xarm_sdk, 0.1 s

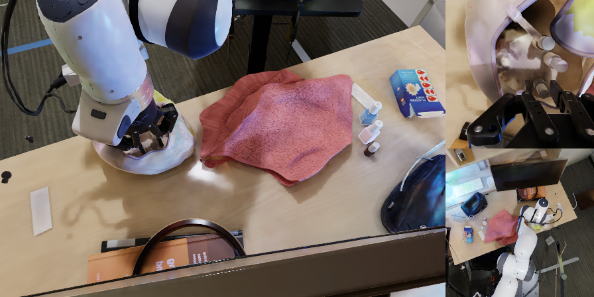R 690 -272 84, -3 1 -100, -45 89 2, 33. Camera 965 -126 607, -45 0 -89, -2 100 1
arm.set_servo_cartesian([690.2, -272.1, 84.1, 178.9, -1.5, -153.0])
arm.set_gripper_position(321)

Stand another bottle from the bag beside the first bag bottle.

arm.set_servo_cartesian([690.2, -270.7, 83.4, 179.9, -0.3, -153.5])
arm.set_gripper_position(239)
